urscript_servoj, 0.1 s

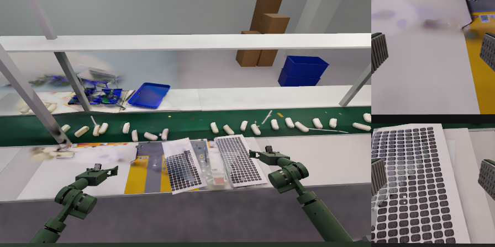R joints 112 -89 72 76 -9 -51 -157, 676 -420 180, 75 -1 -66, -2 -100 0, 85. L joints -79 -90 105 -101 19 44 -21, 612 420 123, 74 1 -67, -1 -100 -2, 85. Torso joints 344. Base. Camera 110 -1 914, 74 -1 -67, -1 -100 1
servoj([1.9588, -1.5452, 1.2616, 1.3342, -0.1635, -0.8941, -2.7319]) # right
rq_move(0) # right
servoj([-1.3768, -1.5724, 1.8341, -1.7562, 0.3400, 0.7703, -0.3636]) # left
rq_move(0) # left
set_torso([0.344])
set_base([0.000, 0.000, 0.0000])

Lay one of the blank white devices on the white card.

set_base([0.010, -0.002, 0.0000])
